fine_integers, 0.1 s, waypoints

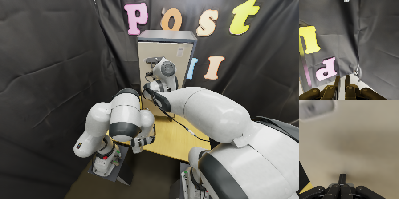R 487 101 677, 76 38 -53, 45 -89 1, 0. L 330 272 350, 82 50 26, -52 85 1, 12. Camera -192 -57 1061, 70 19 -69, 25 -97 0
48715,10062,67722,-24989,-6107,-13926,0,33025,27168,35029,-3515,12745,4770,1197

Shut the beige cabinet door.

50335,10011,67707,-24898,-5976,-13982,34,33076,27180,35081,-3546,12793,4705,1177
